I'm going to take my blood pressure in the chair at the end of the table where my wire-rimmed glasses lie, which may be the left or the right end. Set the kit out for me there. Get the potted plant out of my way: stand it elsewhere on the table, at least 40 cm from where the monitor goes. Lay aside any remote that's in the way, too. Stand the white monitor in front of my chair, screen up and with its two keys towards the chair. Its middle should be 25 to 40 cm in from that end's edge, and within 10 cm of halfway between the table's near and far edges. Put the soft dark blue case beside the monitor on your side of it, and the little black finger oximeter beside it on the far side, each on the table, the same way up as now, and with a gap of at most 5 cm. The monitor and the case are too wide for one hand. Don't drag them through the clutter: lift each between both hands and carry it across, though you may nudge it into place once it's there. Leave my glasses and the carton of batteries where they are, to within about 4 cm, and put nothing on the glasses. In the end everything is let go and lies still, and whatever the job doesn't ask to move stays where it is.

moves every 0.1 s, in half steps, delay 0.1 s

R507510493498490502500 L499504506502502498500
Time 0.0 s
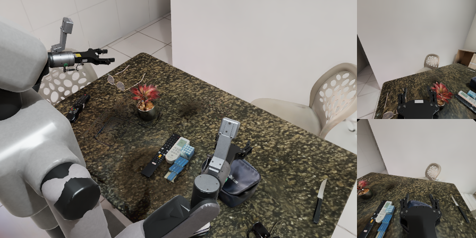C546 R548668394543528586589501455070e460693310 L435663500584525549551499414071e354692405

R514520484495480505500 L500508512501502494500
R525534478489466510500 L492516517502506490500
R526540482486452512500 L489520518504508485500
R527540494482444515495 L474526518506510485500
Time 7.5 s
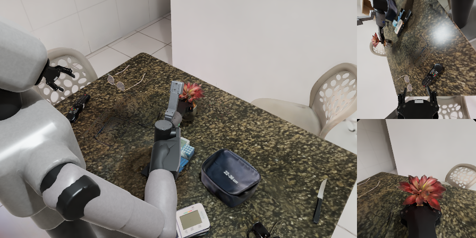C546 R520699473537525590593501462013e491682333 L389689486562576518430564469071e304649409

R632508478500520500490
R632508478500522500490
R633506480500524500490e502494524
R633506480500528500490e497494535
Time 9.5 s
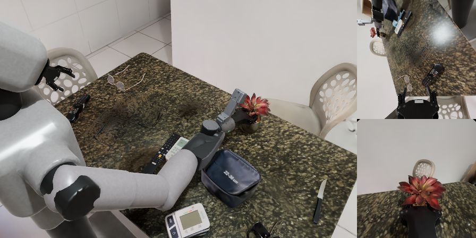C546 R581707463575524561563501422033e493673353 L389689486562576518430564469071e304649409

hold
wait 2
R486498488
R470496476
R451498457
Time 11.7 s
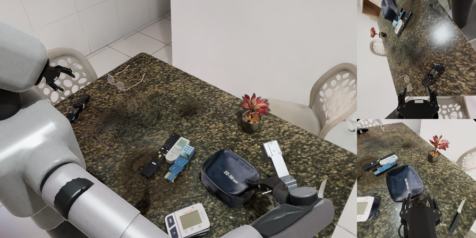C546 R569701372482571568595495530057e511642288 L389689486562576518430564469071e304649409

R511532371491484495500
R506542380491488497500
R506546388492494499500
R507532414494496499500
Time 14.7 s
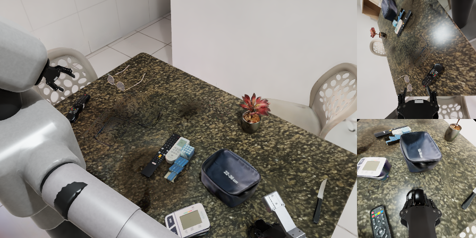C546 R569716346478576561592495539034e513635287 L389689486562576518430564469071e304649409

R503482504
R500496502
R502496502
R502496502
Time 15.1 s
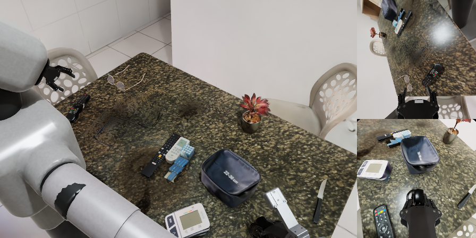C546 R569714346479576561592494540034e512633286 L389689486562576518430564469071e304649409

hold
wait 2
R492488513
R484476527
R467456553
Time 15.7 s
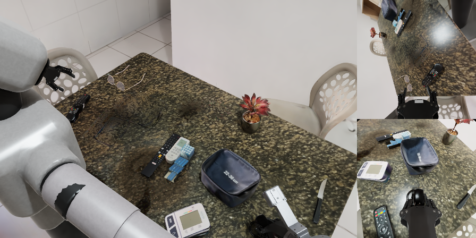C546 R567712349479576561592494539034e511632284 L389689486562576518430564469071e304649409

R454444574
R443438589
R437440594
R434448599502500500490
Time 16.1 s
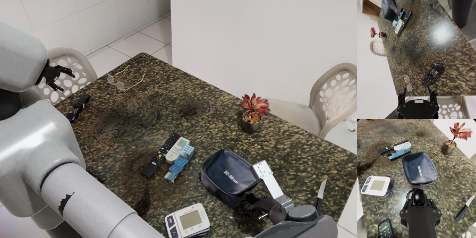C546 R558701365479576561592494538034e509628281 L389689486562576518430564469071e304649409

R432454601
R426466602
R425474606
R421486607500500500490
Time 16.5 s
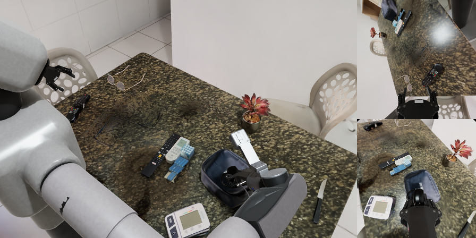C546 R545694385480576562593494537034e510628282 L389689486562576518430564469071e304649409

R423490608
R419498607502500502490
R419504607
R417512605502502502490
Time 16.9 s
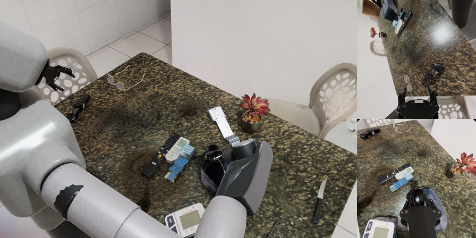C546 R531694406482576562594494534033e514634290 L389689486562576518430564469071e304649409

R417516605
R414522602500502502490e511566577
R414524604500504502490e504572584
R410528602500504502490
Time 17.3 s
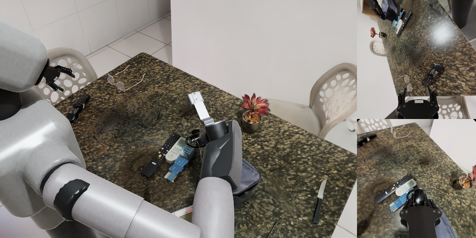C546 R517698426486576563595493530033e517644305 L389689486562576518430564469071e304649409

R412530600500502502490
R416530601500504502490
R418534599500506502490
R414534600501506504490
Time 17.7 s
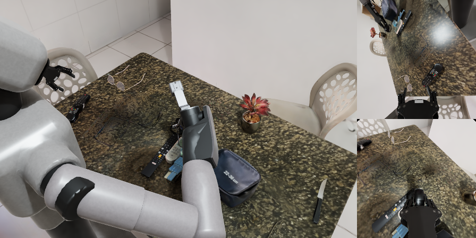C546 R502704447489576564597493525033e514656324 L389689486562576518430564469071e304649409

R415536597501506504490
R415536597500506502490
R415536597498506502490
R415536597498508502490
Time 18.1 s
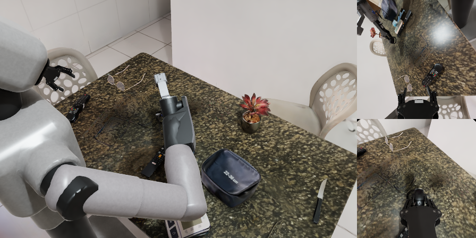C546 R487710466492576565598493519033e504665344 L389689486562576518430564469071e304649409

R418534599500510502490e418528599
R417536595500510502490
R419536595498510502490
R438536572498510502490
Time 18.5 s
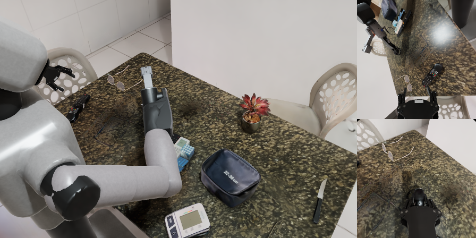C546 R473718486497576565599494511033e490669362 L389689486562576518430564469071e304649409

R455534551500508500490
R479538523
R489540506
R498526498498500500522
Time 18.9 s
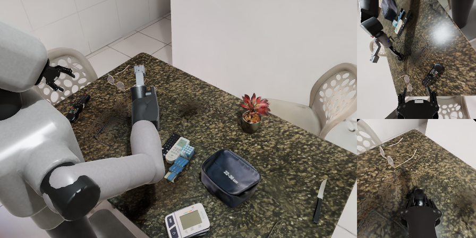C546 R468724493500576566600494508033e481669370 L389689486562576518430564469071e304649409

R495512497498500500522
R495506497498500500519
R496504499500500500505e506496501
R498504498e506494501
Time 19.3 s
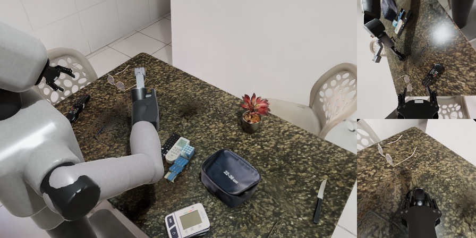C546 R467725493499576565600495507054e480669370 L389689486562576518430564469071e304649409

R504502499
hold
hold
hold
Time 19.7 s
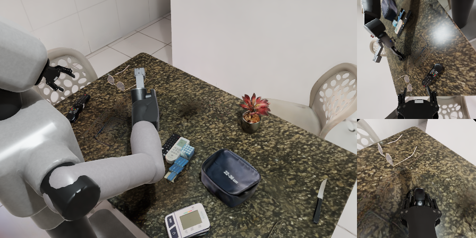C546 R468726493500576565600494508054e481668370 L389689486562576518430564469071e304649409

hold
hold
hold
hold
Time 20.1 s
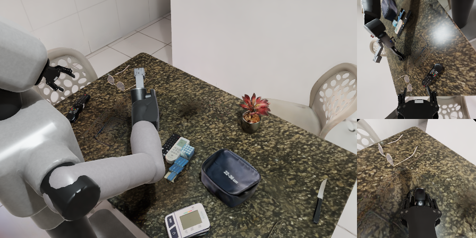C546 R467726493500576565600494508054e481668370 L389689486562576518430564469071e304648409

R501482492
R500464486
R500456484500496500500 L508504487492496499500
R500462484500494498500 L516506471483492496500e490470499
R509464476501490496500 L532512445463486493500e487458506
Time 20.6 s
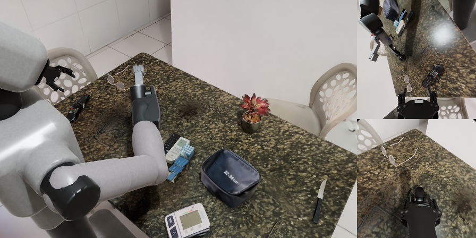C546 R468719489499576564599493510054e485668367 L391689484563576515432564463071e303647409

R511466468503486493500e555482474 L542518427447478494500
R520474457501482490500e565474464 L549518422438476493500
R529476451502480486500 L555512421436476489500
R530478445500480488500 L558506427434474490500e498474529
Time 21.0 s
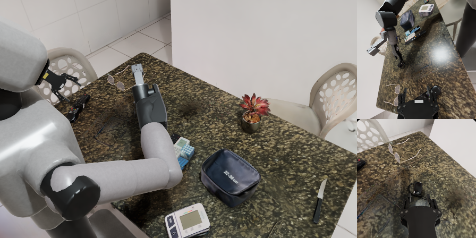C546 R470713482496576565597487521054e495664361 L401691469568573495447545428071e302641412

R531482439498480488500 L560504428434476490500e500474528
R535480434498478488505 L562502430433476488500
R536480428498476488505 L566498429433476488500
R543480421498474488506 L577492430435476485500
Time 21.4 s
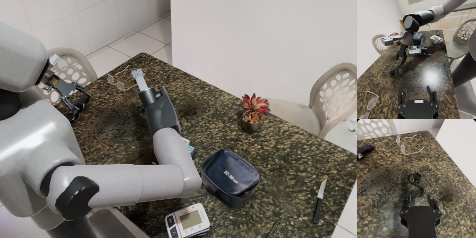C546 R476710468491577563591481537058e507658350 L415690455578558476466506406071e303639417

R544480415498474488500 L584486429435476485500
R552480403496472486505 L595480421435480485500
R553478393496470486500 L603476418439482483500
R558478388494470489505 L607476415447486486500
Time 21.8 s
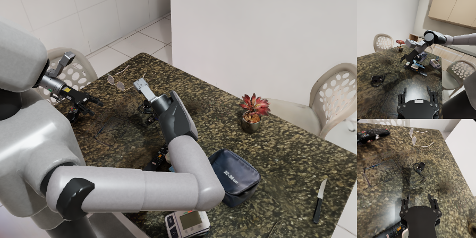C546 R484706449484579558579475556063e517646334 L434686441589535469482465408071e307643424

R558480384493470491500 L608474413456490488500e539552543
R560480384493472491505 L610472411470496490500e551582529
R559482382493474493500 L614466412478500487500
R561484378493474497500e491472398 L614470408493506491500
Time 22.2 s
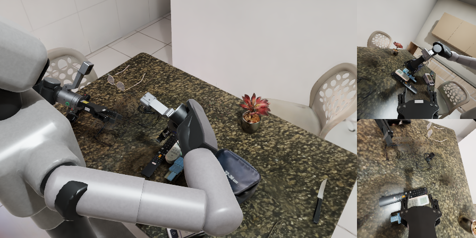C546 R494703426475583549563475573069e521635314 L455683425592522468485444418071e317656430

R562488375492474499500e481480402 L612474407501510494500
R562494374492476501500 L605480402512516496500
R564500373492478501500 L598492400522520501500
R568504373490480503500 L586508398533524503500
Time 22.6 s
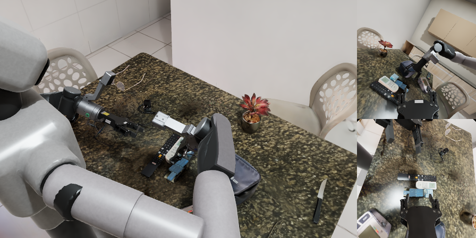C546 R505701400465585539547480586069e518630297 L476683406589526462478451416071e337675430

R566508375491480505500 L577518394539528506500e633554509
R567514377493484505500 L564536389544530510500e633538509
R565520377493486505500 L558544384546532509500
R563528379493488507500 L540562385548532511500
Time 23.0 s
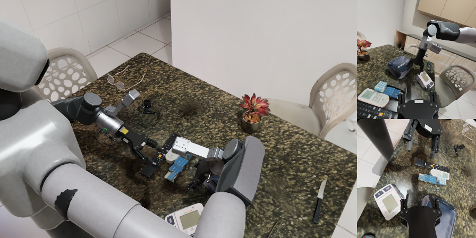C546 R518703375457586529534486593069e513627287 L489691385578546457463477410071e361684432

R562532384493490509500 L529570384548530511500
R555536395493492507500 L516576392542526510500
R549536406495494505500 L507574400536524509500
R539522436 L501560427523516507500
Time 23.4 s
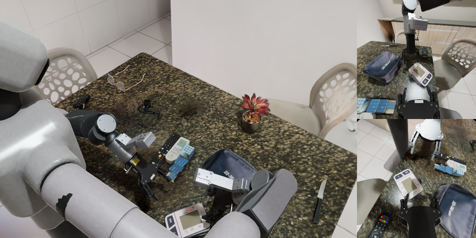C546 R528710354450584522527491596069e512626285 L492707365566564461448501415071e380685431

R533510461498498500500 L501540449515510504500
R514504484 L501520478508504501500
R509500495 L501506490
R503498504
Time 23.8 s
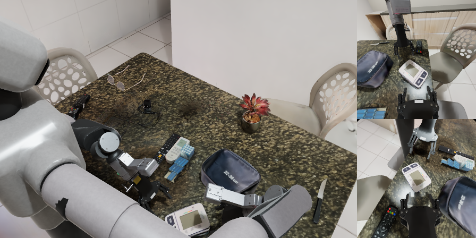C546 R532711349449584521526492596069e513623286 L492712359563568462444505417071e386685428

hold
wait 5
R496518501 L502518498500498500500
R494538503500496500500 L505536495500496500500
R488558500 L504558489
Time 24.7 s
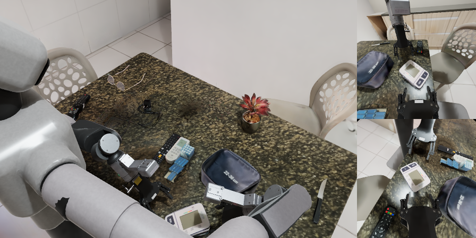C546 R531715350450584521525491596069e514624288 L493715358564567463446506416071e386686428

R484568500 L508568489
R481556497 L509556491
R481538497 L507540491
R478516501 L514516486
